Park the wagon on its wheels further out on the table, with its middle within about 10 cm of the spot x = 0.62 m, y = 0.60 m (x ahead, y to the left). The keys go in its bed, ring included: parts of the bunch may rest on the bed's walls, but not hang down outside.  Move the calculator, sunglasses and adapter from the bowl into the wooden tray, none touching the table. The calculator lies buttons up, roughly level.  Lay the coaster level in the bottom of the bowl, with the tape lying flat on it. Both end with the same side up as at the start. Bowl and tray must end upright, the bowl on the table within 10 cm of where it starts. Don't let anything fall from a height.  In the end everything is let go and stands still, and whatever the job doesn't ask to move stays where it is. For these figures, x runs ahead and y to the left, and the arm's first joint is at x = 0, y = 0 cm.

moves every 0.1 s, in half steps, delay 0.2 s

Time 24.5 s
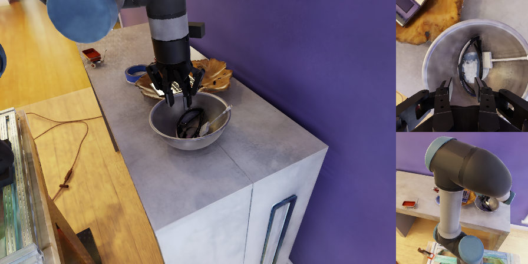C540 R487588379500600500593500463034

R496578508
R496554504
R496534502
R496520502500500502472
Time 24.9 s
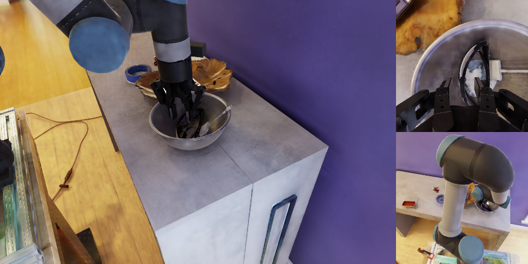C540 R488600382501600500592500461034

R496512502500500502472
R496508502500500502472
R498506502
R498504502500500500485
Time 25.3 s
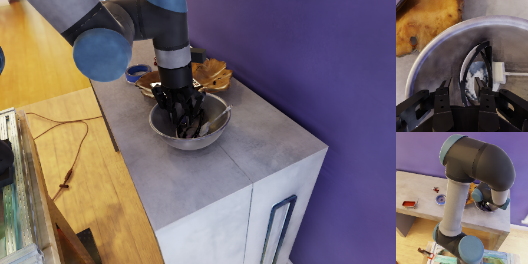C540 R487603382500600500592500461028

hold
hold
hold
hold
